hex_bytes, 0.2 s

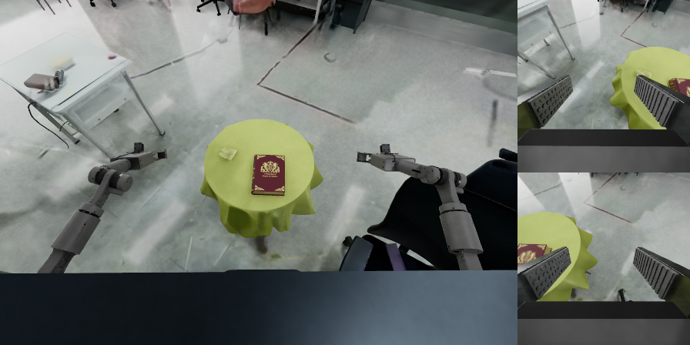R 435 738 528, -2 70 71, 100 3 0, 81. L -434 725 540, 1 68 74, 100 -4 2, 81. Base. Camera 1024, -1 85 52, 100 2 0

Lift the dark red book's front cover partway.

7ED7A083F84080B7EE7EE7CD86281380881B85A7E4800800800
